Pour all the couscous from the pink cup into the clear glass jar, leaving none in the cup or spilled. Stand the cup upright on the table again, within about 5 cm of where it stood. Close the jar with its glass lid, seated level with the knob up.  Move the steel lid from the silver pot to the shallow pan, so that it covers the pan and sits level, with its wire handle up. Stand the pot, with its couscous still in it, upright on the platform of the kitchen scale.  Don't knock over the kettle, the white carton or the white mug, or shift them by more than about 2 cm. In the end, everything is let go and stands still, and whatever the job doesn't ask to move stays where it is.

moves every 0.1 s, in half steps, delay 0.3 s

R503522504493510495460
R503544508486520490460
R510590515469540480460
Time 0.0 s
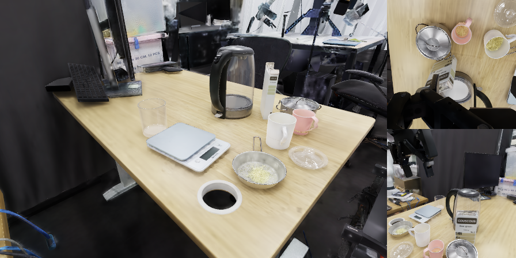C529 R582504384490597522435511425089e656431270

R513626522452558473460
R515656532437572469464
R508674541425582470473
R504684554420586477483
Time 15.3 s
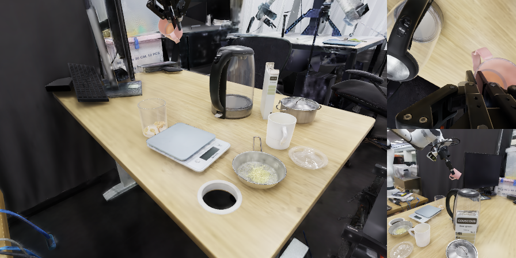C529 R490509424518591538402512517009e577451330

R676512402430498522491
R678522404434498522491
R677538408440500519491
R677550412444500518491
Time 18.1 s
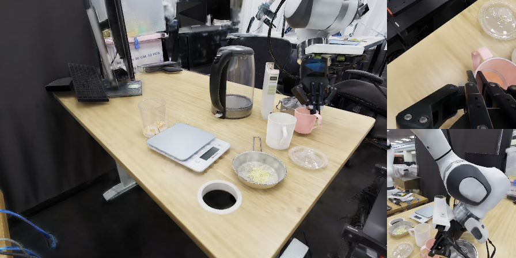C529 R587571388494581441400493501009e612436341

R499514518504510501492
R501514518504510499492
R502512516504510499492
R504510512502508500492
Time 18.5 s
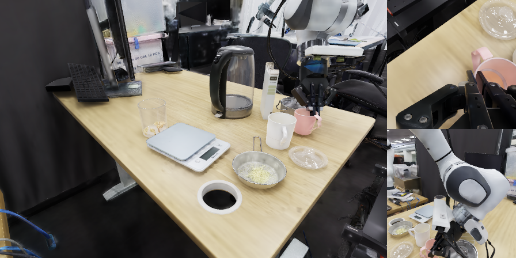C529 R586572388493581441400493502009e612436341

R503504508
hold
hold
hold
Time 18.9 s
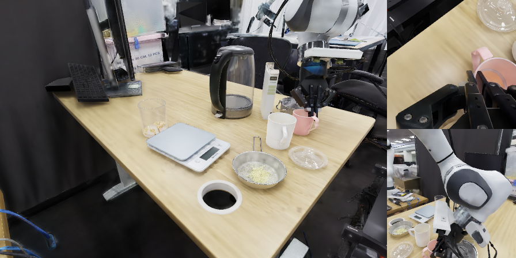C529 R586573390491581443400492505009e612437342

hold
hold
R498496500500500498524
R498496500500500498524
R498494500500498498523
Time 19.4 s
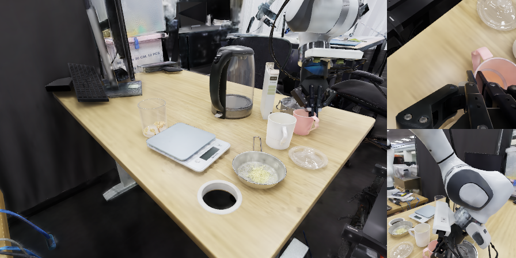C529 R587573390490582443400492506009e612437342

R500492500500498500514
R500478500500498500506
R502464502
R505448503
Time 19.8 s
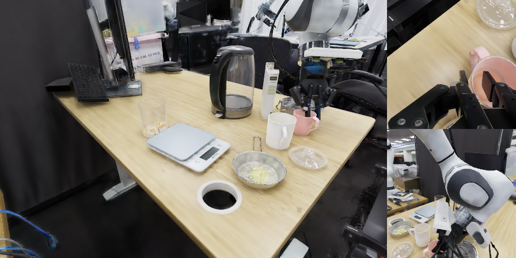C529 R586573391490582443400493507029e612437342

R507434503
R510428497502494498500
R513428492505490495500
R514434454519472493500
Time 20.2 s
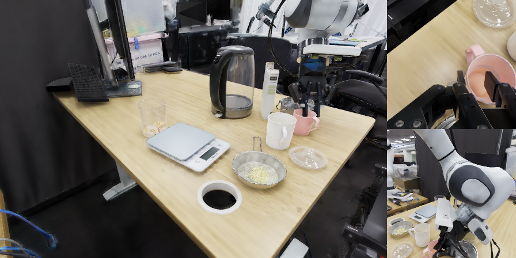C529 R585571393490582444401492507032e612436341

R512440415531458492500
R497464367548440495518
R484484335563428501518
R465508325568422510516
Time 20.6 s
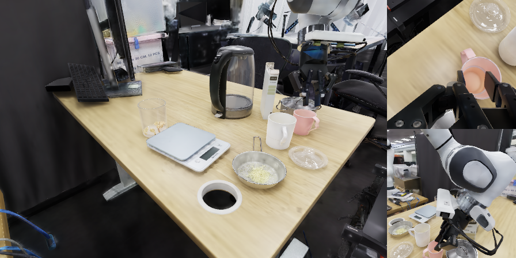C529 R585562393493585447400492501032e615432335

R455524329569420516507
R454530361559428518500
R456532393549438517500
R470528434534452513500
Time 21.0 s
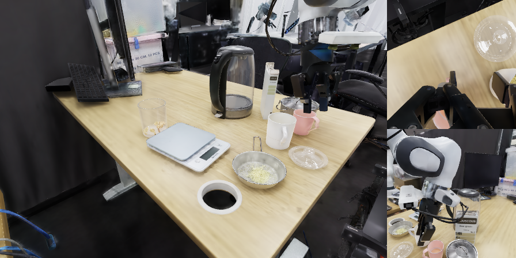C529 R577562375505596472405495468050e621424314

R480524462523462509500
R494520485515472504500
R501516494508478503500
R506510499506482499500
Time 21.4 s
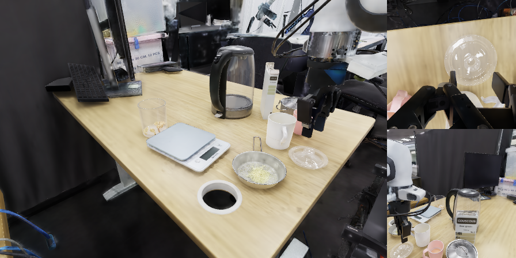C529 R568567359501600495418498443050e627422300

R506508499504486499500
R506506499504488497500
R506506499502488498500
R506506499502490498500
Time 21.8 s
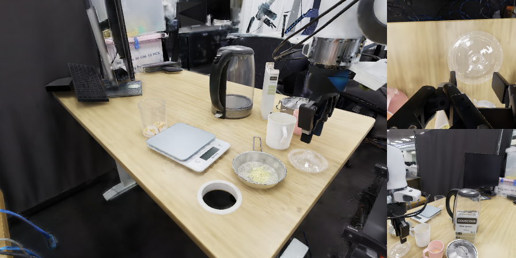C529 R567569357499600499422499437050e627422299

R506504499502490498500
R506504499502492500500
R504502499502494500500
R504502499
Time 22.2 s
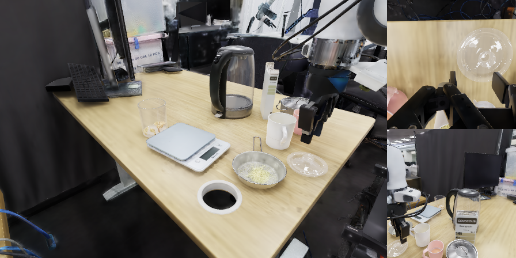C529 R567569357500600499423499436050e627422300

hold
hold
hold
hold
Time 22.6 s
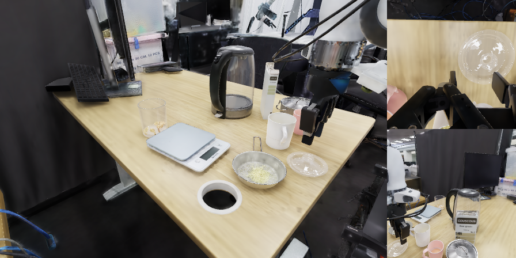C529 R568569357500600500425500434050e627422300

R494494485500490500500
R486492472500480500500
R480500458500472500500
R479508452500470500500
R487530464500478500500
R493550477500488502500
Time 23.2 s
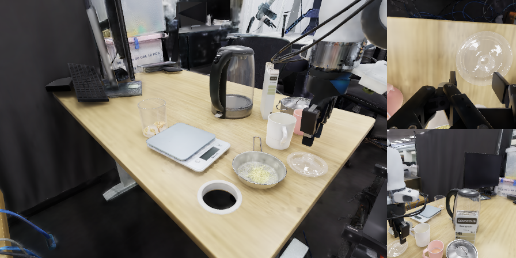C529 R567570356500600500429500429050e626422300

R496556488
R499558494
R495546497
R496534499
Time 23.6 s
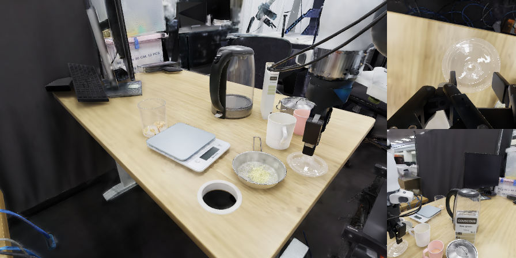C529 R565573351500600501438500422050e625422301

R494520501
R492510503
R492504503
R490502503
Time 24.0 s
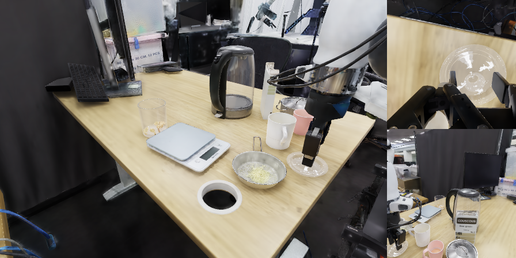C529 R566579350500600500438500422050e619423306

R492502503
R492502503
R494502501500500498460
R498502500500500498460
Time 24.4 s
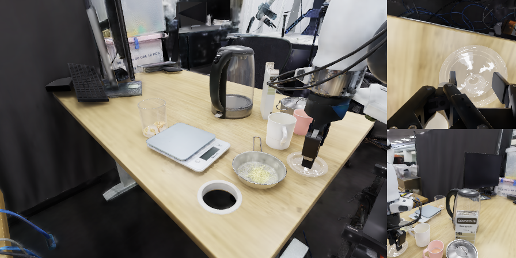C529 R565580350500600500438500422050e618423307

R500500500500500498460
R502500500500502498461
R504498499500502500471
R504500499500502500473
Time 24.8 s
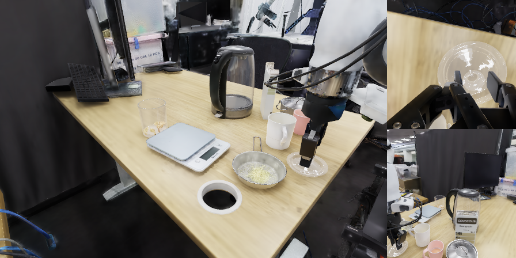C529 R564580350500600500438500421034e617423307

R504500499500502500473
R504500499500502500473
R504500499
R504500499
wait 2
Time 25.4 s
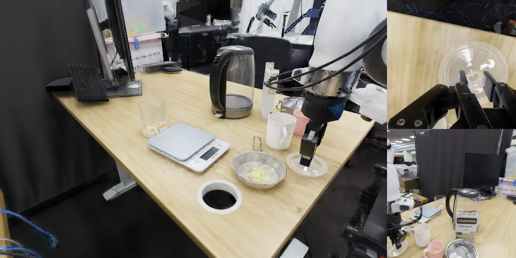C529 R564580350500600500438500421027e617423308

R504486497
R504474497
R505452491
R504434487
R506404471
R509380452
R498366442
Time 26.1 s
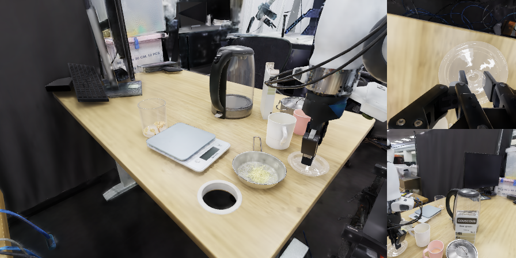C529 R565579350501600500438500422027e619423305

R485360436
R448372461501498506490
R419386487499496506490
R379410527497494507490
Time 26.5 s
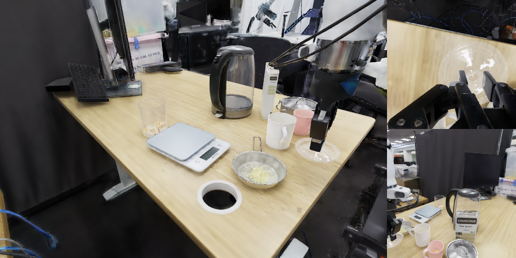C529 R566565347503600500438502422027e632422294

R349430558495494505490
R332454581492492501490
R322474596492492497490
R320492609491490495490
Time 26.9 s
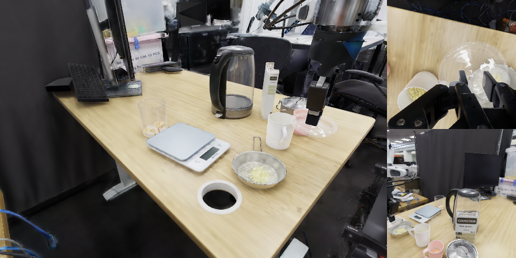C529 R556549347500600504439503421027e640423286

R321500617491490495490
R319506621493490495490
R319506621493488497490
R317508619495488497490
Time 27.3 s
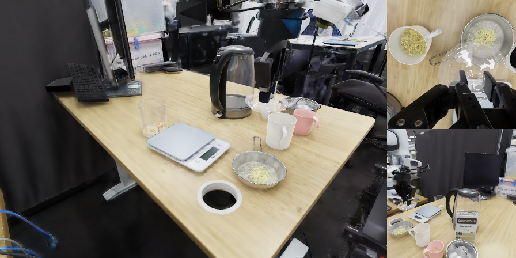C529 R534542360498600503441501419027e624422299

R317508617495486497490
R318510613495486497490
R319514605495486497490
R318520595497486496490
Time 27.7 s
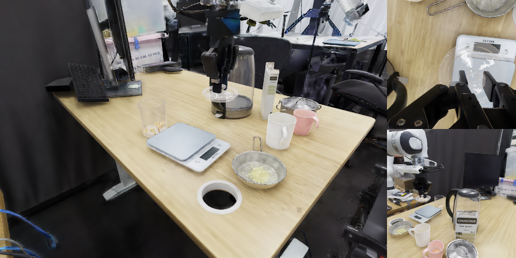C529 R511542376499600502443501418027e604428316

R314526587498486498490
R332534568498486498490
R352540553498486498490
R386544536500486498490
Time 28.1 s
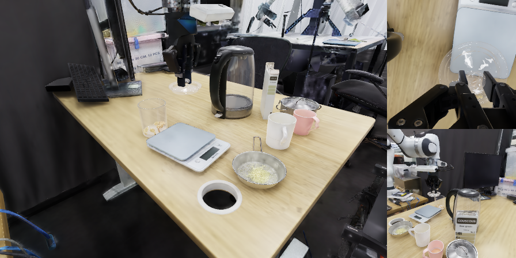C529 R489542391499600501446500416027e587442329

R414544522500486498490
R441536510500488500490
R458526502502490500490
R471512498502490500490
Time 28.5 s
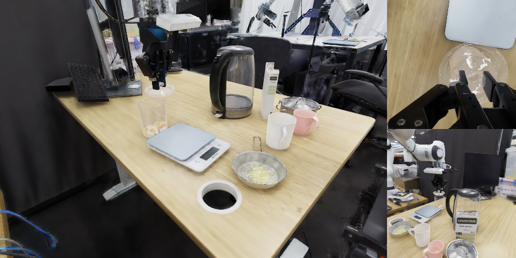C529 R471548399500600500448499414027e574459338

R481504493502490498490
R484498490502490498490
R486498490502490498490
R486500488502490498490
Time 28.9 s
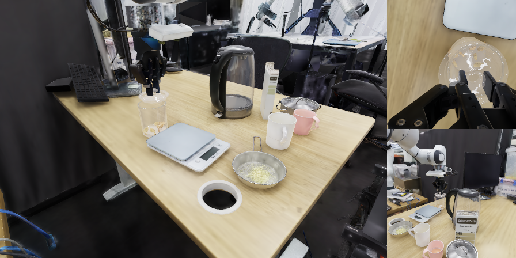C529 R467552401499600500449499414027e569467340

R488502488500492498490
R488502490502492498490
R493502495
R496502499
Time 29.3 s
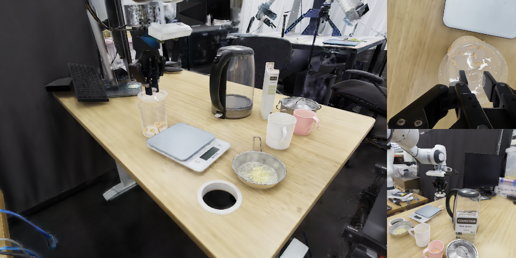C529 R466552401499600500450499413027e569468340

hold
hold
hold
hold
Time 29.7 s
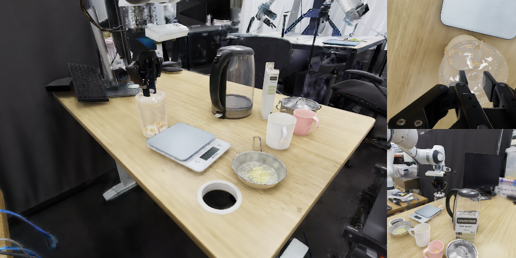C529 R465552400500600501453501412027e568470339

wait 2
R501504496
R503510493
R503514493
R501518494
R499518496
R498518498
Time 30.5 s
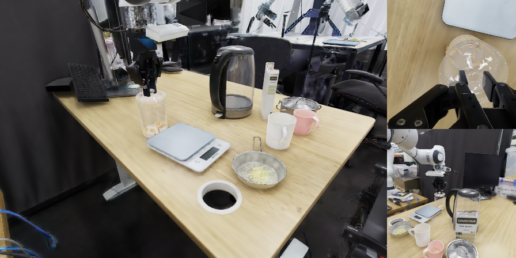C529 R465552400501600501453501412027e567470339

R498518498
R496518499
R496518501
R494518501
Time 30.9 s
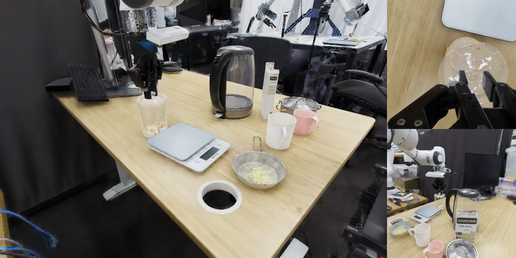C529 R465554400502600500453501412027e567471339

R494516501
R494516501
R494516501
R494516501
R496516501
R498508500
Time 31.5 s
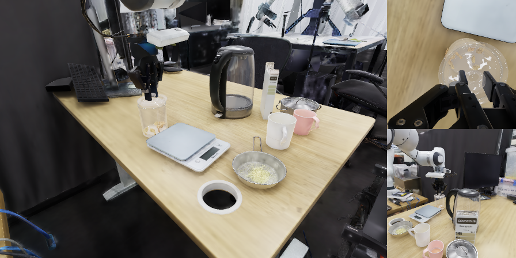C529 R466555400502600500453501412027e567471339

hold
R502498498
R504498497
R504498497
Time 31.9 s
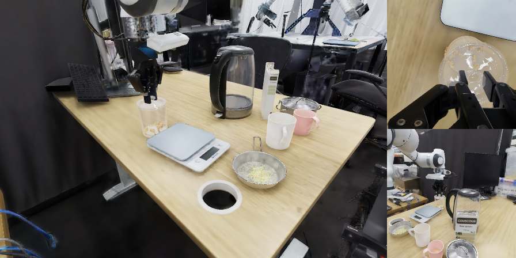C529 R465558400500600501453501412027e567471339

R504498497
R504498497
R504498497
R504498497
R501498496
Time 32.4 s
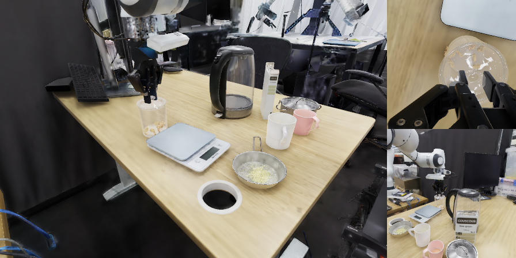C529 R465558400500600501453501412027e567471339

R499498496
R499498496
R499498496
R499494496498502500525
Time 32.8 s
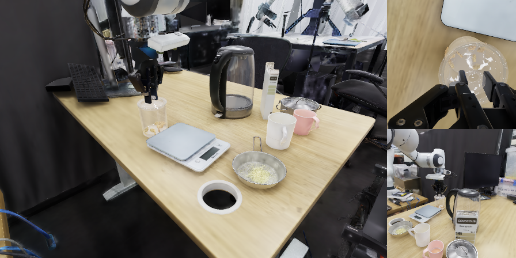C529 R465558400500600501453501412027e567471339

R500494498498502500525
R498492498498502500525
R500490498500500500518
R500478498500500500510
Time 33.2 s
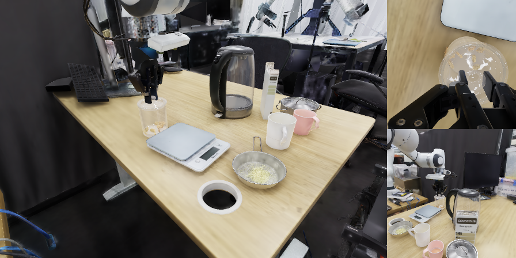C529 R465558400500600500453500412030e567470339

R500466498
R500456498
R502450498
R511440492497508496500
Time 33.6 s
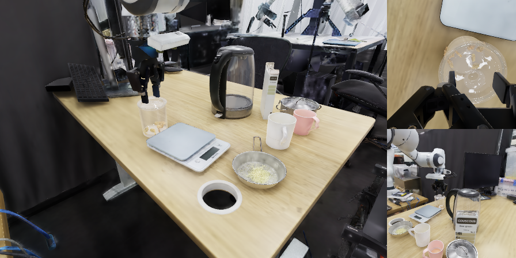C529 R465557400500600500453500412052e568470339

R519432491497516496500
R558420480497532496480
R597412470497546496480
R644416459497556494482
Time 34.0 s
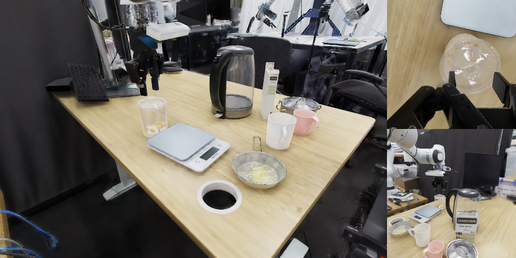C529 R465550400499600501451500413052e569466338

R675422455497562494492
R696436456497564496500
R710452454497566496500
R718470457497568496500
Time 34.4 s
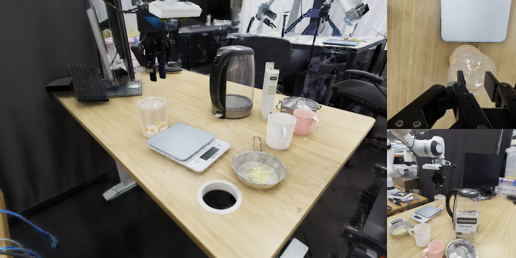C529 R475539397500600499433499426032e577454334

R715478461498568498500
R706476475498570500500
R698472486498572502500
R690470501500574502500
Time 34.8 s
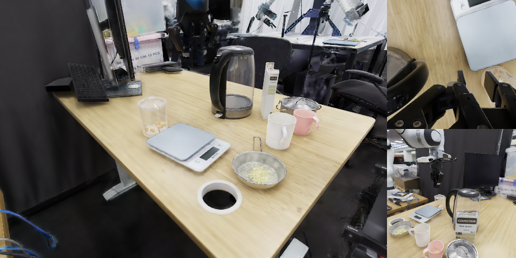C529 R503531394502600497412501452032e595435325

R684470512501576504500
R676472527501578504500
R669474540501580504500
R662482560501582504500
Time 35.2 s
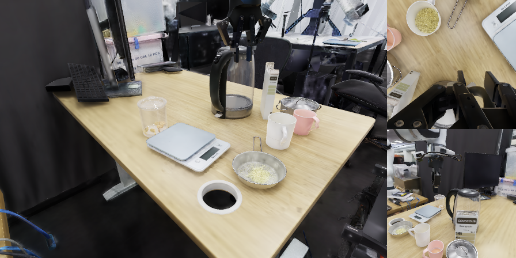C529 R534528393503600495401502487032e612426315

R656488573503584504500
R640510587503582504500
R627528597503578504500
R596566593501564504500
